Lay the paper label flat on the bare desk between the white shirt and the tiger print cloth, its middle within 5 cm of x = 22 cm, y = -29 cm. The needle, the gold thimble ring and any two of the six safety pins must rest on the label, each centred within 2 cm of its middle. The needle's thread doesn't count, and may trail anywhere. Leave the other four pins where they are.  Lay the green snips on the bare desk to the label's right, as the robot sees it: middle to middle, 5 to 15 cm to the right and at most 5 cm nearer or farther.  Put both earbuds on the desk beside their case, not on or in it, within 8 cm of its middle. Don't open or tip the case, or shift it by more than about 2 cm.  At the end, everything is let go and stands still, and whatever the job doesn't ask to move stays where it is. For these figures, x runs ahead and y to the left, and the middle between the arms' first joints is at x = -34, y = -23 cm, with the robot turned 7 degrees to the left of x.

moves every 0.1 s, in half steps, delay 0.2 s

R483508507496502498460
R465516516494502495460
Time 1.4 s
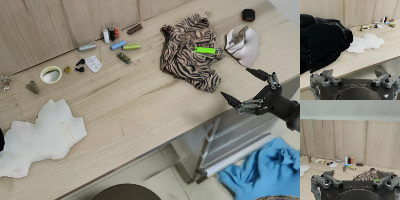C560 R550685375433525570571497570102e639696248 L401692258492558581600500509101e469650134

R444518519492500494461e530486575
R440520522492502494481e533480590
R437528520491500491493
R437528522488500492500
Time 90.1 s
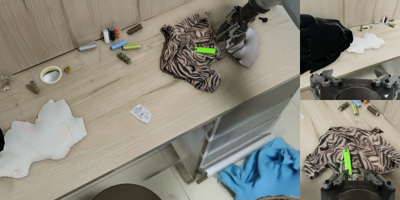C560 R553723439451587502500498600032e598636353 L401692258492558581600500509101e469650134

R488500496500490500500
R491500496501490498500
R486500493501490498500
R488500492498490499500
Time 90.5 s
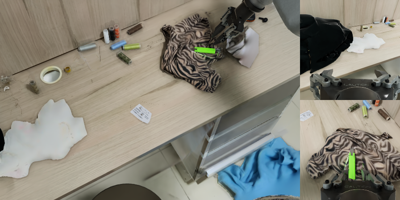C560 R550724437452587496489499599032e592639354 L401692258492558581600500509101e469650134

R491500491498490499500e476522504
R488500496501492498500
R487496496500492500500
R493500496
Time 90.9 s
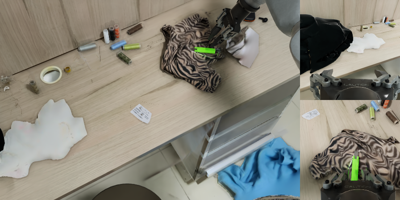C560 R547724435453588492482500598032e588642355 L401692258492558581600500509101e469650134

hold
R503500504
hold
hold
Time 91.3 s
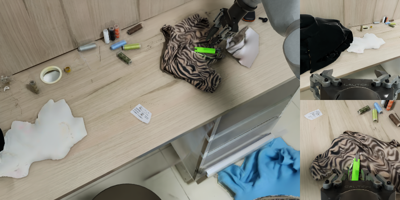C560 R546724434454588490479500598032e585643355 L401692258492558581600500509101e469650134

hold
hold
R497504501
R497510501500502500500
R497512501
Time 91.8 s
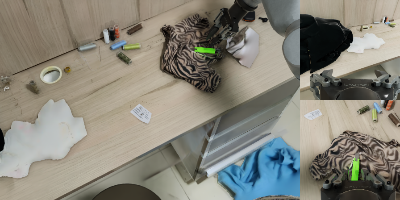C560 R546724434453588490479500598032e585644355 L401692258492558581600500509101e469650134

R497514501501504498500
R496514503e504498500
R497510496e497504501
R497512501498502499500
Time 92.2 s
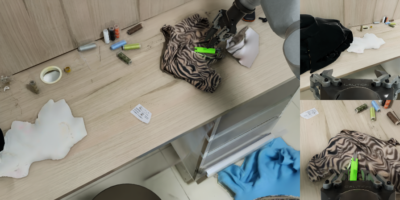C560 R545726435454588492481499598032e585644355 L401692258492558581600500509101e469650134

R497516501499504497500
R498514504e503500499
R501512498
R502514501
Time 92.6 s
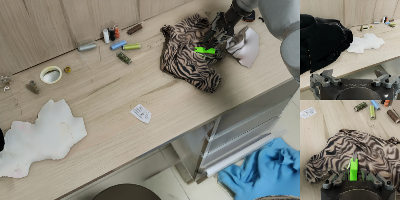C560 R544729435454588492482499598032e584645355 L401692258492558581600500509101e469650134

R499514502501502498500
R499512502e498506499
R501512498
R500512500e485520499
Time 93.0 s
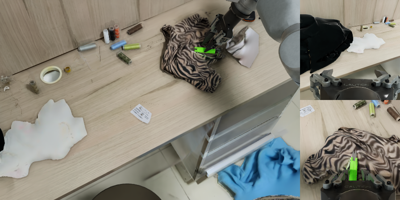C560 R543731435455589493483499599032e584646355 L401692258492558581600500509101e469650134

R503508499e487516500
R503502499e489512499
Re489510499
Re489512499
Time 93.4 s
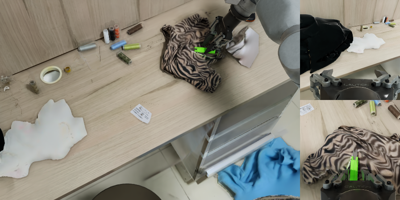C560 R544733435455589493483499599032e584647355 L401692258492558581600500509101e469650134

Re487512500
Re487512500
R504502502e487512500
Re487514500
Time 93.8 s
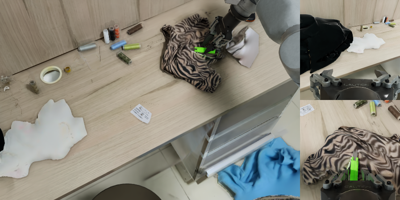C560 R543733435454589493483499599032e584647355 L401692258492558581600500509101e469650134

Re488512501
Re489512499
Re489512499
R500500500499500502478e489512499
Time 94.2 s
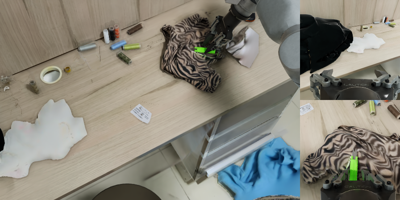C560 R544733435455589493484499599032e584647355 L401692258492558581600500509101e469650134

R500500500500500500478e489510499
R504502502501500498484
R501498498500500500494e494508499
R500498500499500502494e491510500
